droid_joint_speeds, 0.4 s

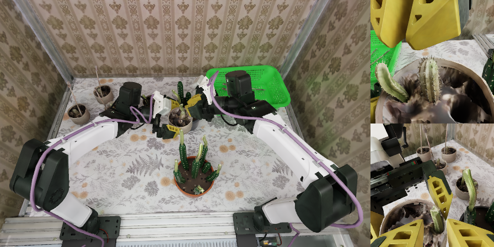R joints 22 82 70 -20 -40 -16, 332 -48 286, 35 84 -42, 90 -42 -10, 20. L joints -26 95 63 2 61 28, 309 -12 235, -1 -97 -24, -100 1 -2, 83. Camera -91 -12 840, 54 -3 -84, -3 -100 2

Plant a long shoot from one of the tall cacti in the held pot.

[0.22, -0.38, 0.20, -0.47, 0.50, 0.38, 0.66, 0.00, -0.01, -0.01, 0.00, 0.00, 0.00, 0.22]
